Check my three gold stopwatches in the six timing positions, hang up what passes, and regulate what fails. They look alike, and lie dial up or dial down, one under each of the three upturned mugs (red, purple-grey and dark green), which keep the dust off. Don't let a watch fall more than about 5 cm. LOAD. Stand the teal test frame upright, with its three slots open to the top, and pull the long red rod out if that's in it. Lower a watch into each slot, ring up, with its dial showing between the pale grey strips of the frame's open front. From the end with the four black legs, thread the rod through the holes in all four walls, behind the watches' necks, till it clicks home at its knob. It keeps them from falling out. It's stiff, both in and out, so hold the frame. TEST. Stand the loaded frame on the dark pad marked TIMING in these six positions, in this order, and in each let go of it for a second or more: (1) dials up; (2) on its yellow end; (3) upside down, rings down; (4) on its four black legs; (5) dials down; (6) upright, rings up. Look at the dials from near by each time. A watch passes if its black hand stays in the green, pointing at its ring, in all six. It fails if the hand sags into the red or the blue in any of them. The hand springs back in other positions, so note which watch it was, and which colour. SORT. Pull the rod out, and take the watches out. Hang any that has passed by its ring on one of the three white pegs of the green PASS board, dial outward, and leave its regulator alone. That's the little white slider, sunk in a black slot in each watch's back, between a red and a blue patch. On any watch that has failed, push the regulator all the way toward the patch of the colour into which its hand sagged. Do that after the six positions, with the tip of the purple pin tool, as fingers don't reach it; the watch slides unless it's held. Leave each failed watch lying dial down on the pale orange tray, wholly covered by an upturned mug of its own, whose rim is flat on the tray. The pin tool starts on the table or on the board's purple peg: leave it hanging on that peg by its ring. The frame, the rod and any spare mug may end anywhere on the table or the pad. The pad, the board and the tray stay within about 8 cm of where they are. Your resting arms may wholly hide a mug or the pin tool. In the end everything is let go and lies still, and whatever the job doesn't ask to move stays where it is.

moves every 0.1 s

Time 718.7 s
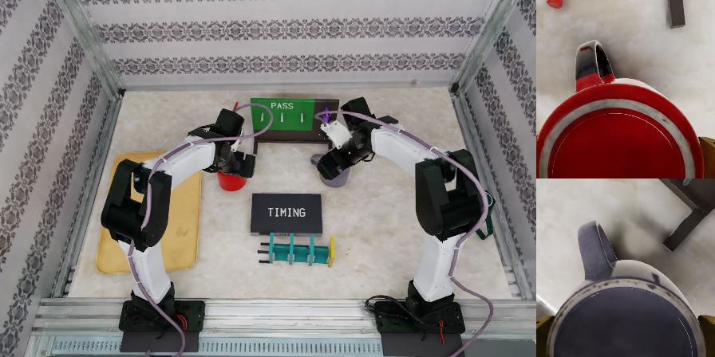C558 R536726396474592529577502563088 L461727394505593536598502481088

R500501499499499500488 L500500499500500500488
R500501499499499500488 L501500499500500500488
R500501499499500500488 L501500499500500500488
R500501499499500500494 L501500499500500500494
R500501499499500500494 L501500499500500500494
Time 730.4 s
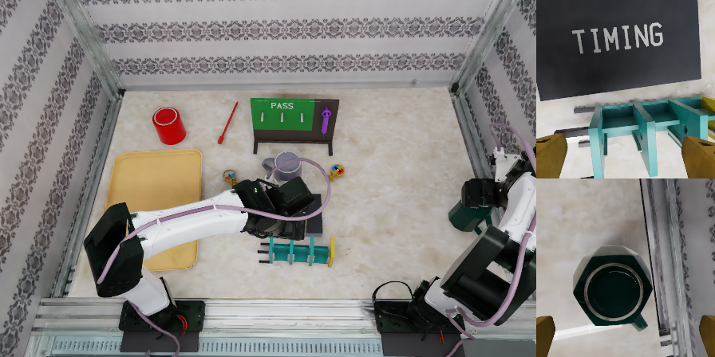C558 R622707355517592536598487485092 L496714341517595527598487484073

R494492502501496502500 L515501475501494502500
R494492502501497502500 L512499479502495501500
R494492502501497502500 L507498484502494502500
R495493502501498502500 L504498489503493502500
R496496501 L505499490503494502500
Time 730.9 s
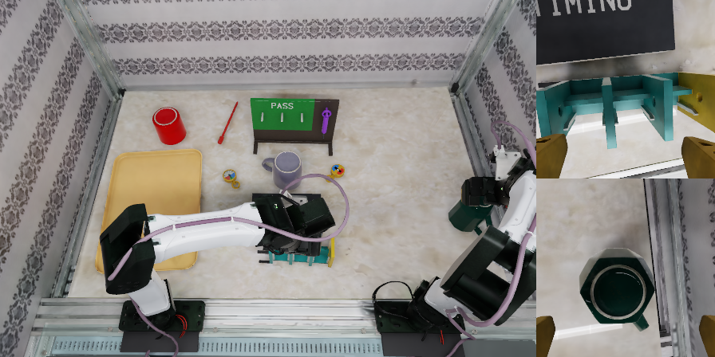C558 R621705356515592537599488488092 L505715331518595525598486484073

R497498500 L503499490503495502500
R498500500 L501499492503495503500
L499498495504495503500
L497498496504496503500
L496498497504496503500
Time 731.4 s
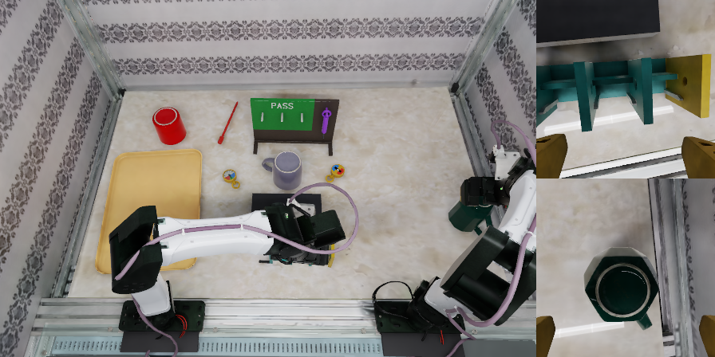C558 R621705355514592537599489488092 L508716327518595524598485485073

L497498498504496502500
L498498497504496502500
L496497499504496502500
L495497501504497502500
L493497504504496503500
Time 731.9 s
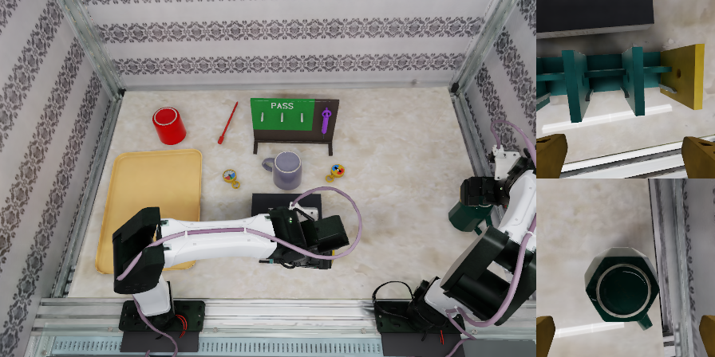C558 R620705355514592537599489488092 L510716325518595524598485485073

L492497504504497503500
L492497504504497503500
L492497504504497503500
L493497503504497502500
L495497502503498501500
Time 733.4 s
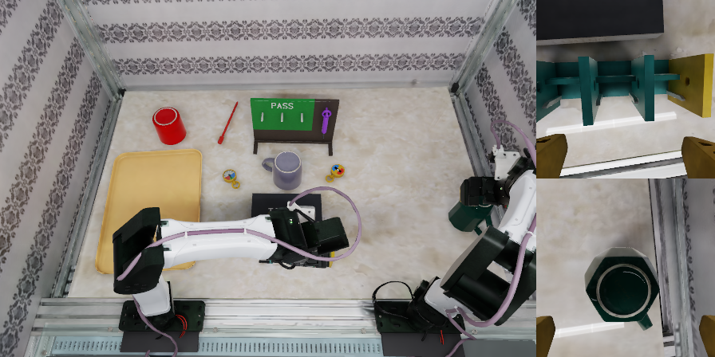C558 R620705356514592537599489488092 L508715326515595528599488488073

hold
hold
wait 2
R501503502499500500500 L499508500499500503500
R502507503498500502500 L499515500498499505500
R503511505497501503500 L499521502498498507500
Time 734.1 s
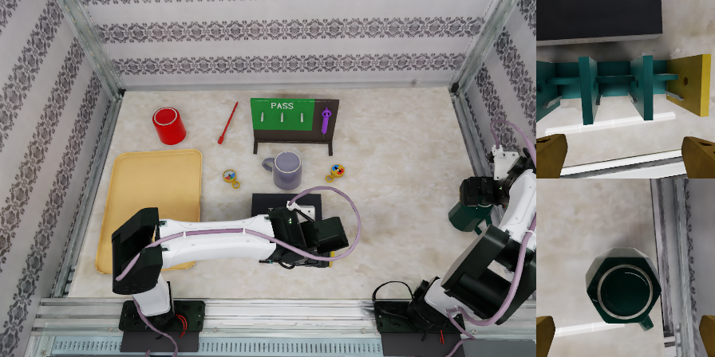C558 R620706356513592536599490489092 L508715326515595528598488488073

R504514506496501504500 L499527503497498509500
R503518507495501505500 L499530504497498510500
R502519507494500505500 L500526505497498508500
R502517506495500504500 L501519504498498506500
R501515505496501504500 L502514504498498504500
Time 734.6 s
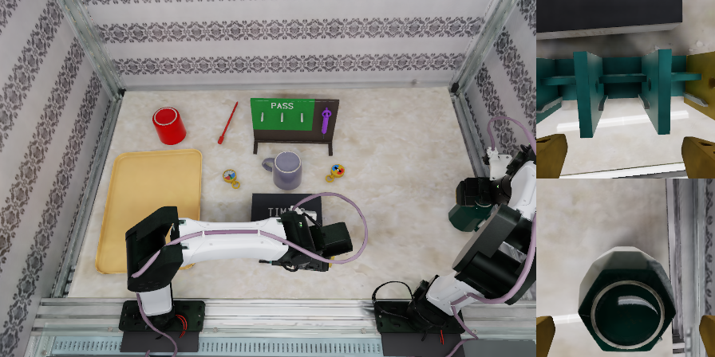C558 R621713358507596528599496490092 L507722326508596526599495488073

R502513504496501503500 L502513505498498504500
R501512504496501503500 L502512505499498503500
R501511504497501503500 L502511505499498503500
R501510503497501503500 L503510505499498503500
R501508502497501502500 L503510505499498503500
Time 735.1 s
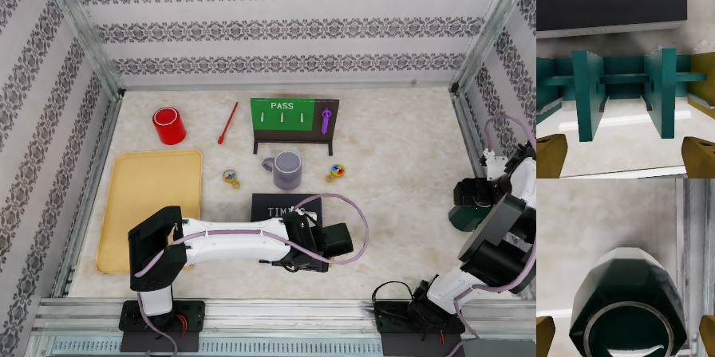C558 R621717359503597525600499491092 L507723326506596526599497488073

R501508502497501502500 L503510505499498503500
R500509501497501503500 L503508505499498502500
R501507501497501502500 L502506504
R500505500 L501503503
R500503500
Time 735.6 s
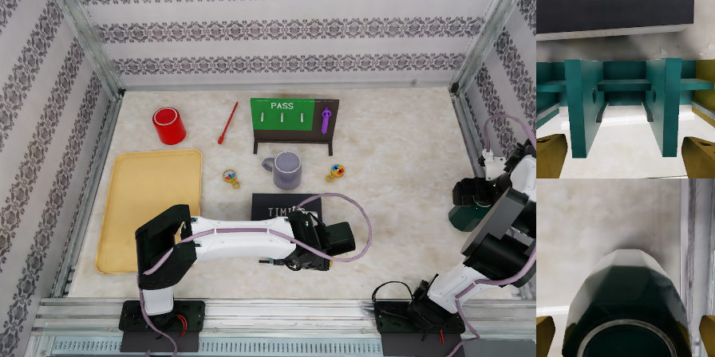C558 R621719360502597523600500491092 L508725327504597526599499489073

R500502499
R500502499
R500502499
R500502499
R500502498
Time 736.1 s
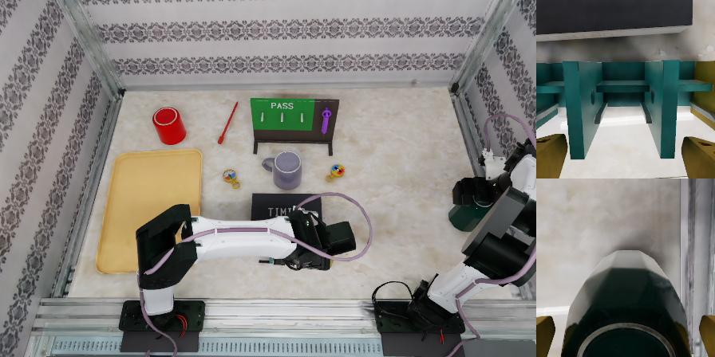C558 R621720360501597522600501491092 L508725327504597526599499490073

R500502498
R500501498
hold
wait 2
L500501499499500500468
L500501499499500500468
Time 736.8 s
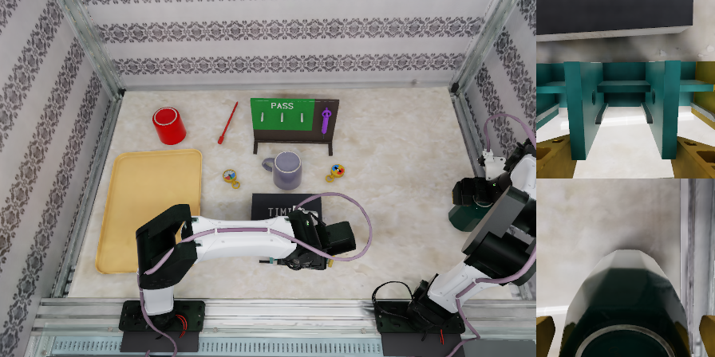C558 R621720360502598522600501491092 L508725327504597526599499490058

L500501499499500500484
L500501499500500500485
L500501499500500500485
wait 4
R500500500500500500494
R500500500500500500494
R500500500500500500488
R500500500500500500488
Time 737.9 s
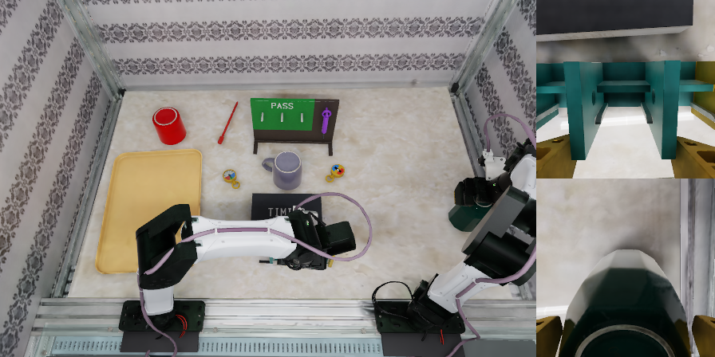C558 R621720360502598522600501491080 L508725327504597526599499490058

R500500500500500500488
R500500500500500500488
R500500500500500500488
R500500500500500500488
R500500500500500500494
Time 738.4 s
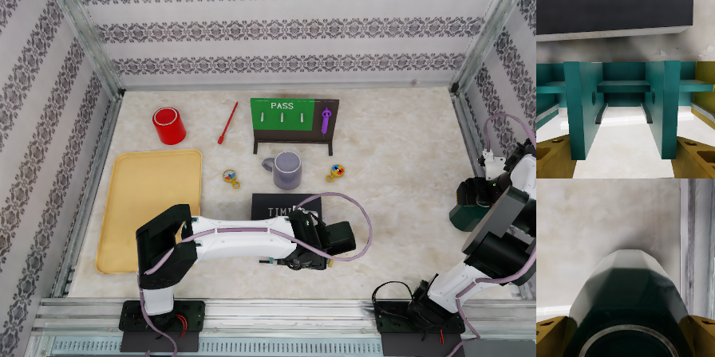C558 R621720360502598522600501490072 L508725327504597526599499490058

R500500500500500500494
R500500500500500500494
R500500500500500500504
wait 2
R498484498502500499500 L499486500500500499490
R497468496505501497500 L498470500500500497490
R492455503507500496500 L496458505501501496490
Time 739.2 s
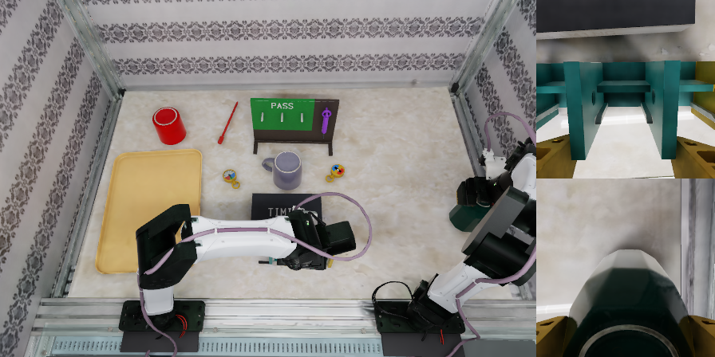C558 R621718359501598522600501490072 L507725327503597525600499490058

R487445510509499494500 L495447512502501494490
R481456523508497495500 L493450527504501493490
R475474531506496497500 L490458538505501494490
R473490533503496499500 L488469543505502496490
R482497523 L492475530504504497490
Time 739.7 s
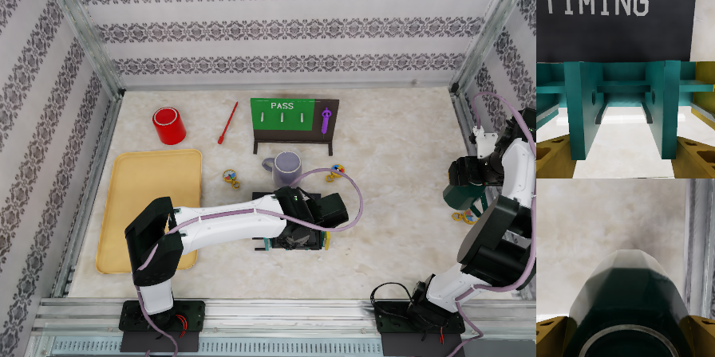C558 R614707368504596529600497496072 L505717335505597523600495496058

R486500526501499500500 L492476534506505497490
R486498531502499499500 L490477543508504498490
R481496540503497499500 L488478553509503498490
R485495532504498499500 L492479543509503498490
R486495532504498499500 L501483532509505498490
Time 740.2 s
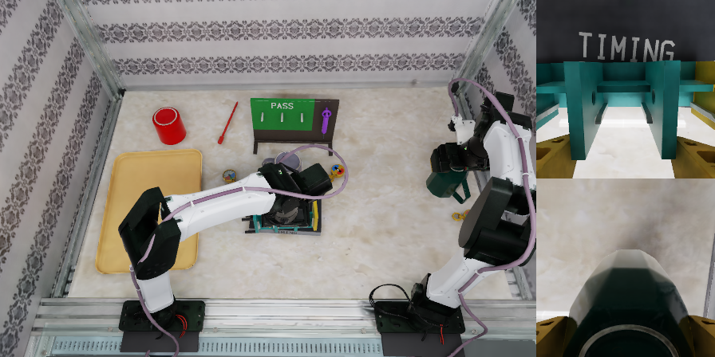C558 R606709379501597526600498502072 L499716347504597522600496500058

R486495535504498499500 L505488527508506499490
R482496543505497498500 L506492529507505499490
R483496533504497499500 L506491526507504499490
R484496531504497499500 L506491522506503499490
R485495536505498499500 L507494517506504500490
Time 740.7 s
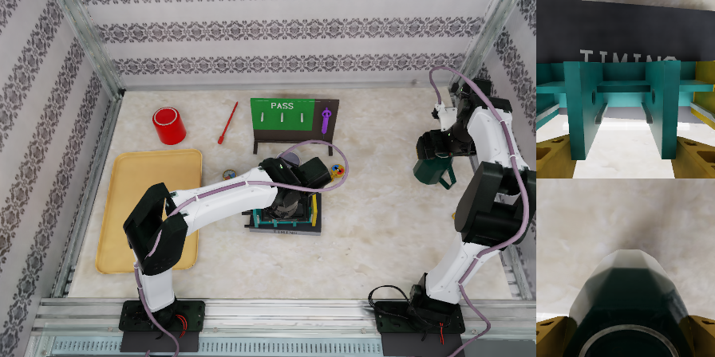C558 R600710390500597526600498507072 L498717352503597523600498498058

R482496541505497499500 L508498515505504500490
R483497531504497499500 L507498514505504500490
R487503524502498500500 L507500513504504500490
R492506520500499500500 L507503513503504501490
R494506519 L507504513503504501490
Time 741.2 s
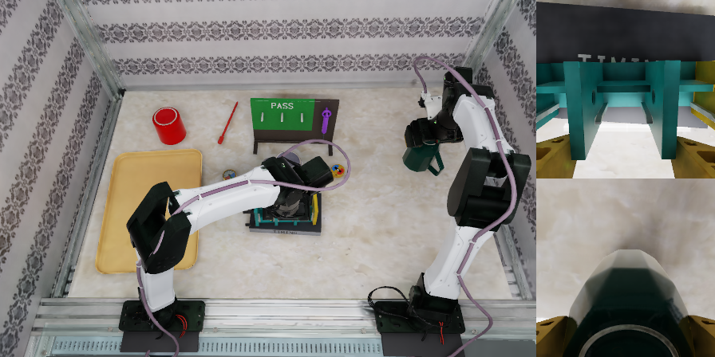C558 R595713403499596527599498510072 L499717353502597523600499498058

R494508513499499500500 L506504511503504501490
R495508507499499500500 L504503510503504501490
R497504506 L504503510503504501490
R498503505500500500500 L504503510503503501490
R498503506 L504503510503503501490
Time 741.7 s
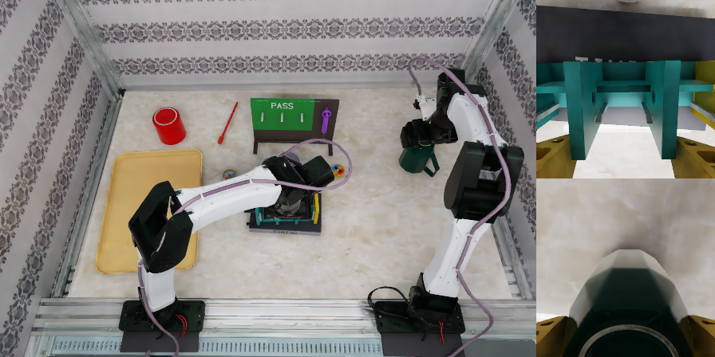C558 R594718405499597523599499511072 L500717353502597524600499498058

R498503506500500500500 L503503509503503501490
R498503506 L501503507502502501490
R498503506500500500500 L500502505
R498503506 L499502504
R498501505 L499502504
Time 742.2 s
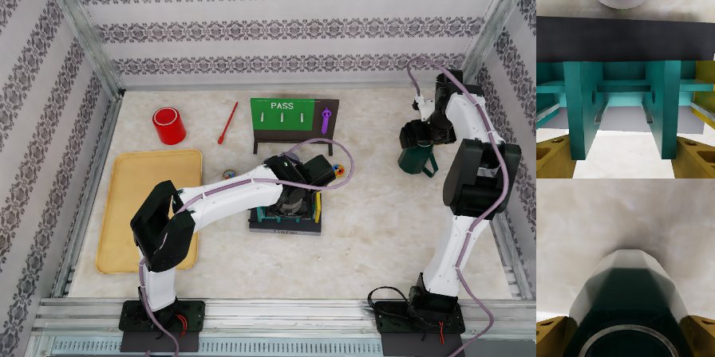C558 R594720406498598522599499511072 L501718354502597525600499495058

R498501504 L499503504
R498501503 L499502503
R498501503 L499502503
R498501503 L499502503
R498501503 L499502503
R498501503 L499502503
R498501503 L499502503
R498501503 L499503503
R499501503 L499503503
R499501502 L499502503
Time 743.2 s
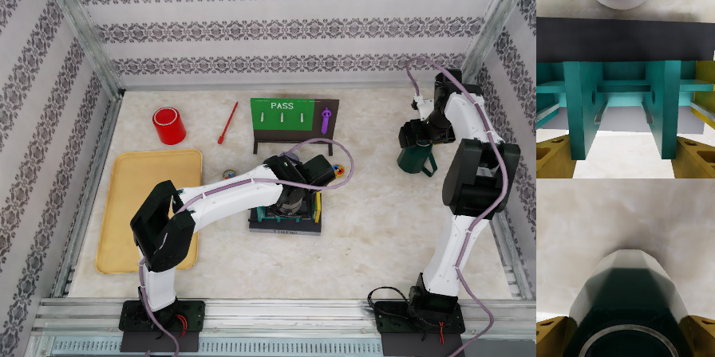C558 R594720406498598522599499511072 L501718354502597525600499494058

R500501502 L499502503
L499502503
L499503503
L499503503
L499502503
L499502503
L499502503
L499502503
L499502503
L499502503
R500501501500499500521 L499503503501499501516
R500501501500500500521 L499503503501499501516
R500500499499500500513 L499502503501499500512
R500496496 L498493501
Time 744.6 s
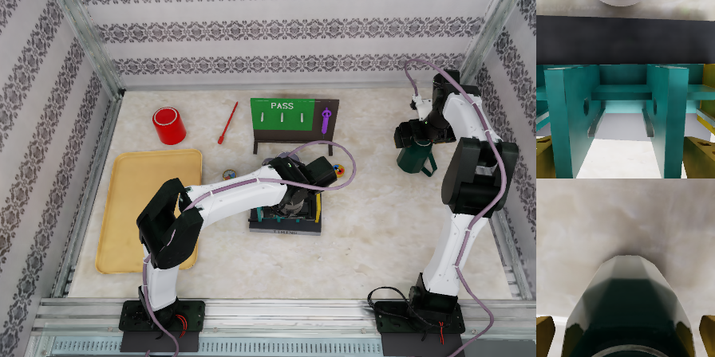C558 R594721407499597523599499511092 L501721355501597524600500495072

R500495495 L497489500
R500495495 L497490499
R500479495502500500500 L497482496503500497500
R500463495505500499500 L497473494504501495500
R494455483505506501500 L497467491507506495500
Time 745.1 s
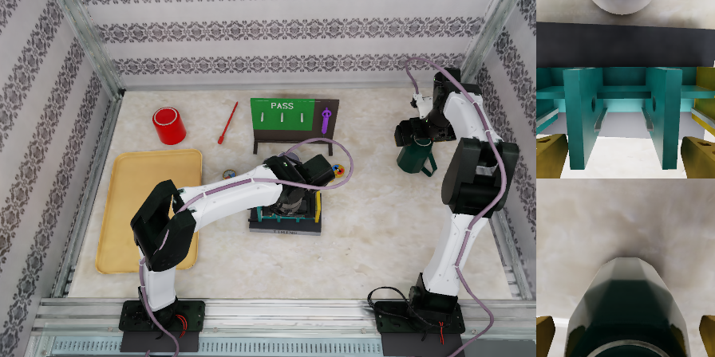C558 R594720408499597524599499511092 L501718356503596526600499495072

R488449470503511503500 L498467489510511497500
R480458459499517505500 L496477489512517502500
R474477452493521508500 L499484489513522506500
R472498454488523510494 L500489492514524508461
R472508460486525511494 L501488495515524509461
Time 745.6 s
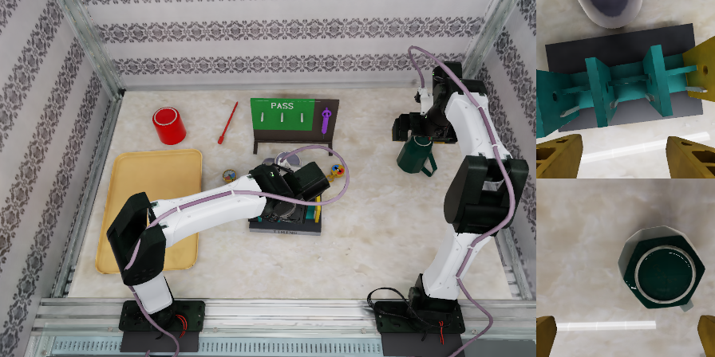C558 R586707399498597525600505492089 L498710352507592539597503475044

R472509469487526511488 L501487496516525508481
R471507474488527511488 L502484496516525507500
R470506478488527511488 L502484496517525507500
R468509479487527512488 L504483497517525507500
R468512479486527513488 L505484497517525507500
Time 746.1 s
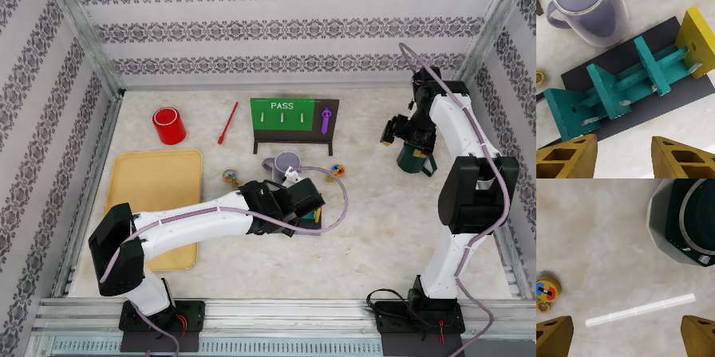C558 R576709395494598518593512465068 L496707350510586550586518452034

R468515480486527514493 L505484497517525507500
R468518480484527514500 L505484497517525507500
R467521480483527514500 L505483496517525507500
R466523479482526513500 L506483496517525507500
R466522479482526513500 L507483496517525507500
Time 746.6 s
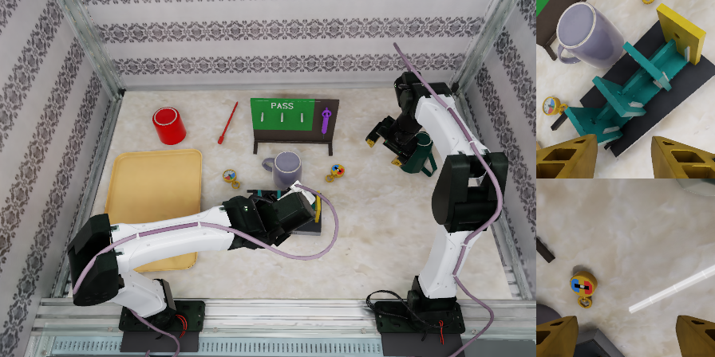C558 R564712392484598511574519435062 L495703348518577562563539433034

R467521480483526513500 L508483496517525507500
R468520482484527513500 L508483496517525506500
R467521487485527513500 L508482495517526506500
R466522493485527513500 L508481494517526506500
R465525502486526513500 L510480494517526506500
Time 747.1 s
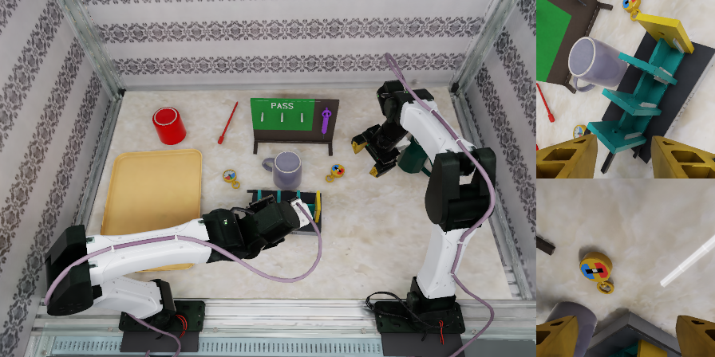C558 R552717390473596503548517414062 L493699346529568567536557426034

R465528508486526513500 L510481494517526506500
R466529515487525513500 L510482494516525505500
R468526521489523512500 L510484493515523504500
R472519524492520511500 L512485493512521502500
R480509517495514509500 L513485491512522503500
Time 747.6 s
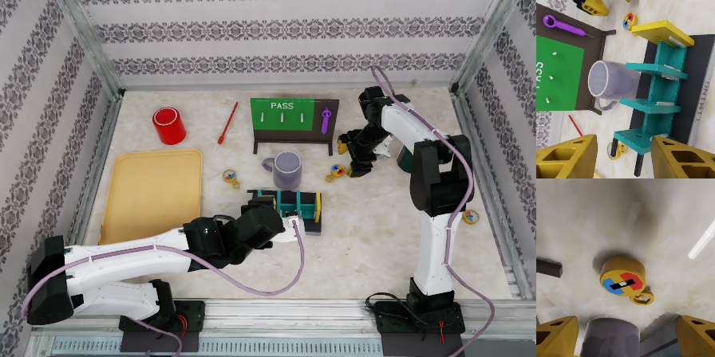C558 R542728397463593501522510403062 L492696345538560570511573432034

R488503507497508506500 L514484490512525503500
R493500500497504505500 L513484489513527504500
R494500498497502504500 L513483488514529504500
R494500498497501504500 L513483488514529504500
R495501498498501503500 L512483488514529504500
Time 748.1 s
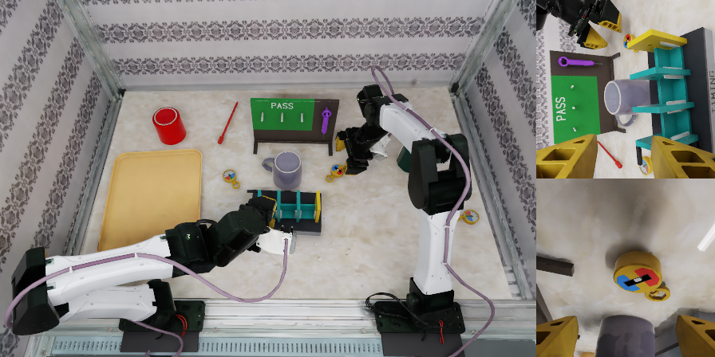C558 R540728398461592502517510402062 L492693343549555568488581443034

R496502497498501503500 L513482487514530504500
R498503496 L513482486514530505500
R499504497 L513483486514530504500
R500504496 L513484485514529504500
R501504496 L512487486511525502500
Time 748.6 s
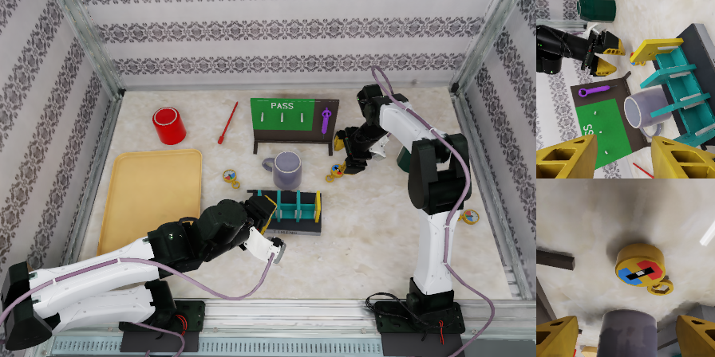C558 R539728398458591502516509402062 L491689341562551560463586465034

R501504496 L513486486511524502500
R501503497 L512486486511525502500
R501502499 L511487487509522501500
L511488488506517499500
L511490488503513498500
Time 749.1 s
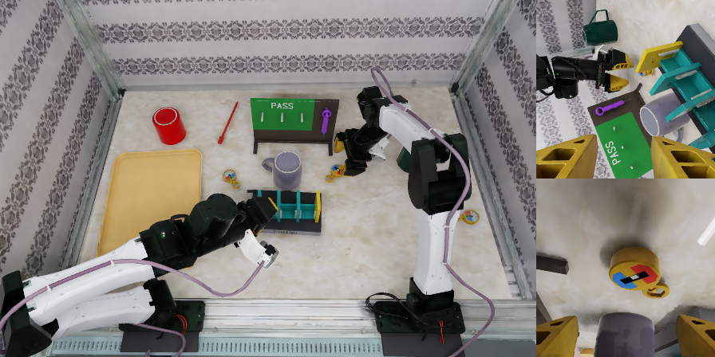C558 R539729398458591501516508402062 L492687339569549553453586482034

L510491489501510497500
L509491491500508496500
L509491492500507496500
L507491493500506496500
L506491495500504496500
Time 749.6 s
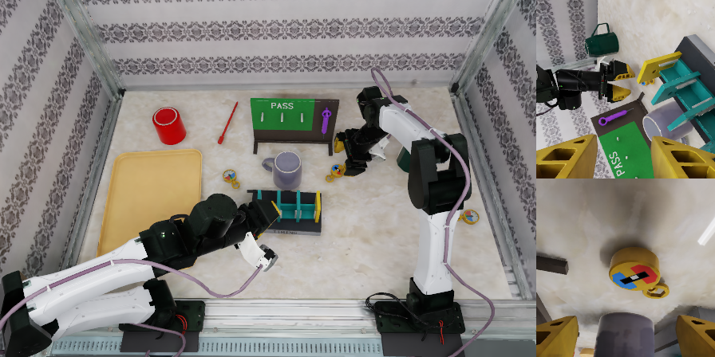C558 R539729398458591501516508402062 L493687337572549549452586485034

L504491498501502496500
L503492500501501497500
L503494501
L502495501
L501496502
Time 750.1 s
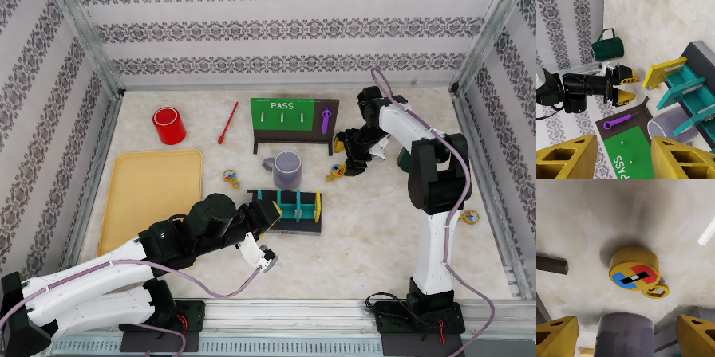C558 R539729398458591501516508402062 L494686337574547547453587486034

L500497502
L500498501
L500498501
hold
hold
hold
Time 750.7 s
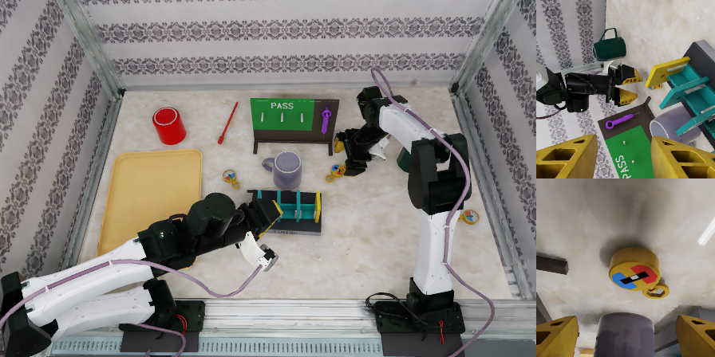C558 R539729398458591501516508402062 L494685337575547547454588486034

hold
hold
R500506499498498499500
R499513498497497499500
R498518498496497498500
R498516499497496499500
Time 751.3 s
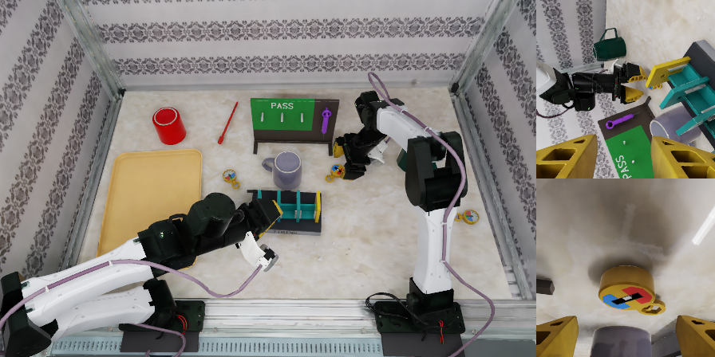C558 R539734396459591496516503401062 L494685337575547547454588486034

R498510500499496499500
R498506502500496499500
R498503504501496500500
R498504504501497500500
R498503505501497500500
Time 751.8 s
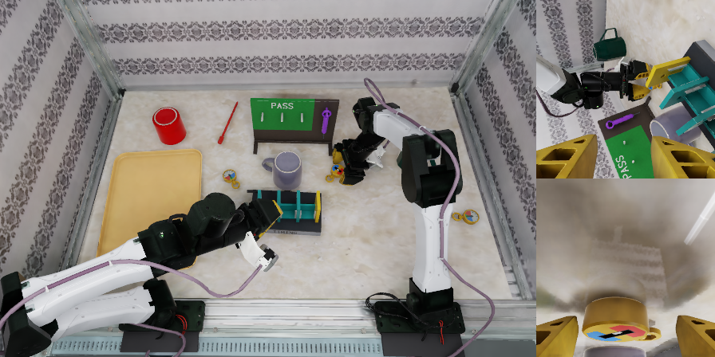C558 R539739395460591492518499402062 L494685337575547547454588486034

R497501506502497500500
R497501507502497500500
R497498507502497500500
R497498506502497500500
R498498504502497500500
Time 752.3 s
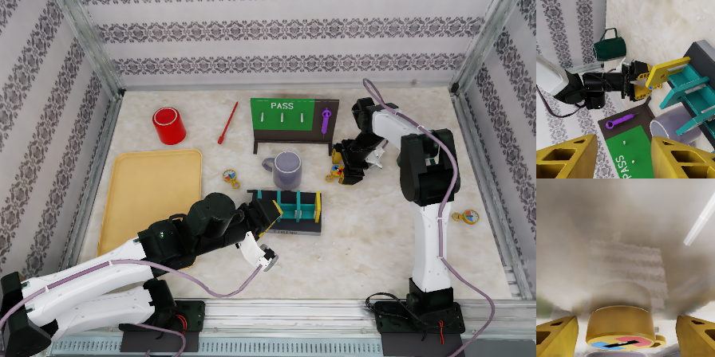C558 R539740396460591491519499402062 L494685337575547547454588486034

R498498503502497500500
R498498503
R498498503
R498498503
R499498503
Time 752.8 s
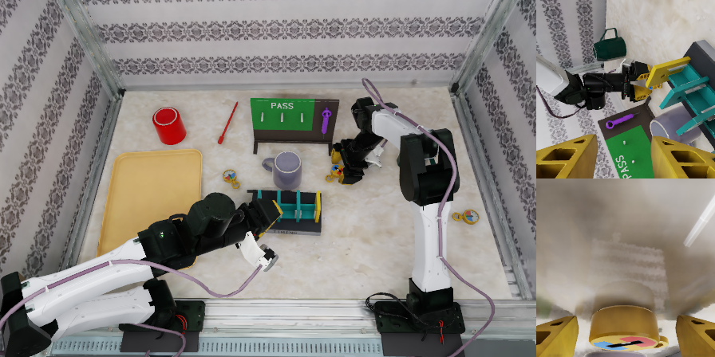C558 R539740397460591492520500402062 L494685337575547547454588486034

R499498501
hold
hold
hold
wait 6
R501498500499501499466
